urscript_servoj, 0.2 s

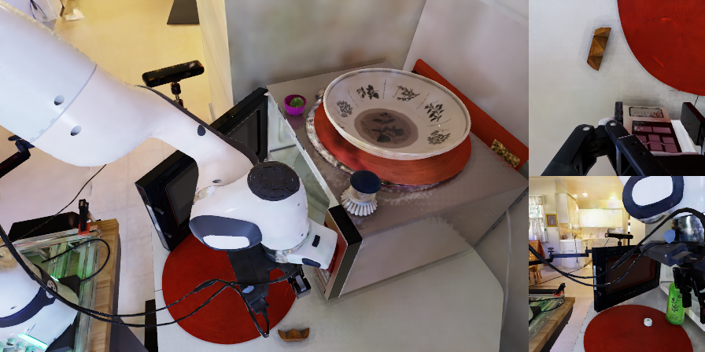R joints -3 12 -8 -132 8 153 -26, 553 -107 175, 15 1 -99, -13 99 -1, 59. Camera 414 -394 851, 17 64 -74, 97 -26 0
servoj([-0.0554, 0.2055, -0.1424, -2.3059, 0.1409, 2.6625, -0.4516])
rq_move(84)

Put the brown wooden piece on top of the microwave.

servoj([-0.1033, 0.3543, -0.1654, -2.3273, 0.2429, 2.8475, -0.3372])
rq_move(93)
